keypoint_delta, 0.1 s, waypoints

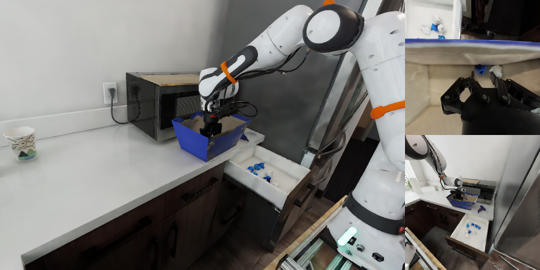R 104 437 835, 19 97 -16, -66 0 -76, 51. Camera 496, 5 43 90, 99 -13 0

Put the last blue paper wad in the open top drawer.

R505501495501501507497501498
